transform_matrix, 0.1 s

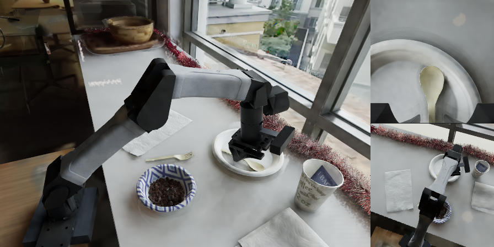R 490 112 20, 19 -6 -98, -75 -65 -11, 37. Camera 230 -385 507, 14 80 -58, 99 -15 4
matrix: 0.631 -0.751 0.193 0.490 -0.756 -0.651 -0.063 0.112 0.173 -0.106 -0.979 0.020; gripper: 0.037

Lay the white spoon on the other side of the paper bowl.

matrix: 0.640 -0.741 0.203 0.491 -0.748 -0.661 -0.056 0.114 0.176 -0.117 -0.978 0.018
